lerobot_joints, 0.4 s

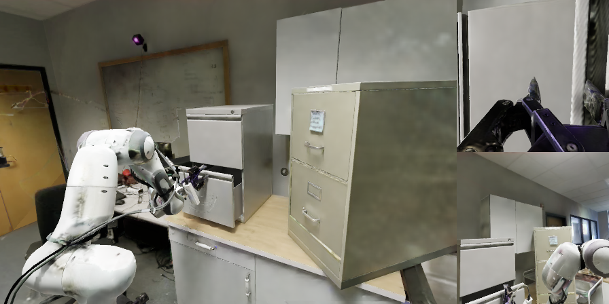R joints 26 25 2 -121 -141 93 74, 713 185 356, 89 -25 37, 39 1 -92, 56. Camera -180 -548 744, 81 53 -24, 54 -84 -4
{"j1.pos": 25.7, "j2.pos": 25.3, "j3.pos": 1.9, "j4.pos": -121.4, "j5.pos": -141.4, "j6.pos": 92.9, "j7.pos": 73.9, "grip.pos": 64}

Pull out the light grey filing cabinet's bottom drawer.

{"j1.pos": 27.8, "j2.pos": 18.6, "j3.pos": 2.9, "j4.pos": -131.6, "j5.pos": -140.2, "j6.pos": 87.3, "j7.pos": 74.8, "grip.pos": 63}
